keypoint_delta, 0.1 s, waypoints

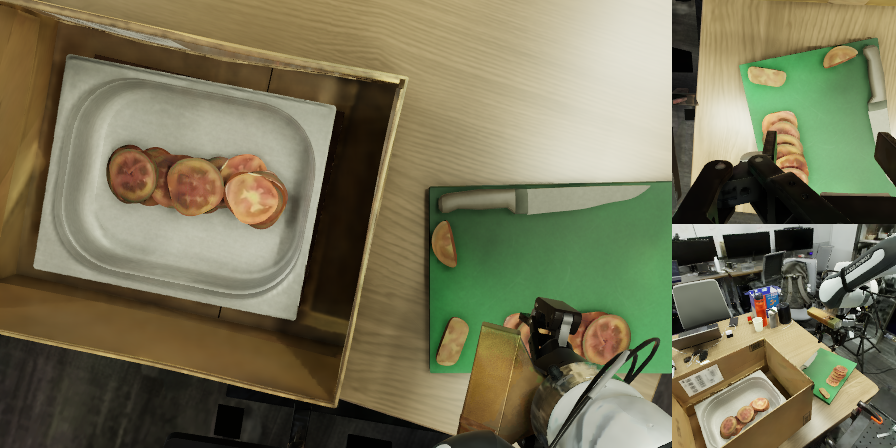R 133 986 -254, -17 98 4, 19 0 98, 70. Camera 1256, -6 99 -12, 100 6 0

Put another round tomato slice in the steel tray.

R575563485505501495479495507
